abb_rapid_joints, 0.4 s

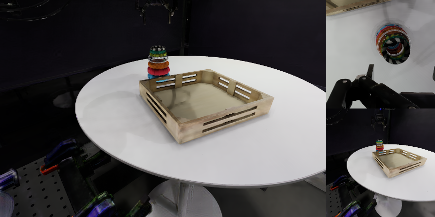R joints 6 19 15 -93 -5 112 -37, 615 204 215, -1 -1 -100, -87 50 0, 88. Camera 177 -329 267, 56 64 -52, 75 -66 -1
MoveAbsJ [5.6,19.4,14.8,-93.4,-5.4,111.6,-37.4], vmax, fine, tool0;
g_MoveTo 88.2;

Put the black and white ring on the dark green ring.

Stop;
